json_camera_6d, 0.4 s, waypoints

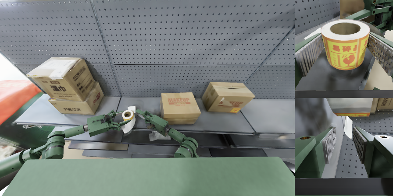R -54 100 660, -73 -32 60, -18 -76 -63, 28. L -126 116 628, 85 -18 49, 48 64 -60, 67. Base. Head 0 49. Camera 609, -2 -67 -74
{"right": {"position": [-0.054, 0.100, 0.660], "rotation": [-0.653, 0.572, -0.496, -0.184, -0.756, -0.628], "gripper": 0.028}, "left": {"position": [-0.126, 0.116, 0.628], "rotation": [0.206, -0.746, -0.633, 0.480, 0.641, -0.600], "gripper": 0.067}, "base": [0.000, 0.000, 0.000], "head": [0.000, 0.850]}

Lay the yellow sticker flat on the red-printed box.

{"right": {"position": [-0.089, 0.083, 0.681], "rotation": [-0.655, 0.570, -0.497, -0.183, -0.757, -0.627], "gripper": 0.030}, "left": {"position": [-0.126, 0.116, 0.628], "rotation": [0.206, -0.747, -0.632, 0.480, 0.640, -0.600], "gripper": 0.061}, "base": [0.000, 0.000, 0.000], "head": [0.000, 0.849]}
